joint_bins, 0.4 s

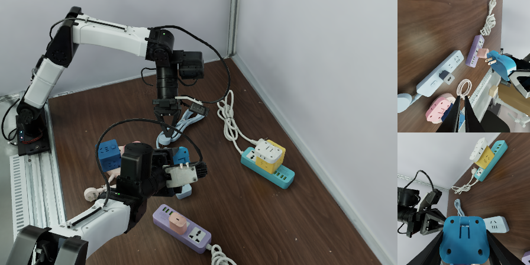R joints 53 104 64 15 13 70, 347 -1 160, 71 57 -41, -1 -58 -81, 65. L joints -23 126 114 -73 44 0, 362 115 145, -22 -67 -71, -34 -63 70, 10. Camera 185 -572 896, 24 64 -73, 94 -35 0

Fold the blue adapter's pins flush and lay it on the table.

120 133 107 191 115 166 64 117 98 95 166 98 145 16
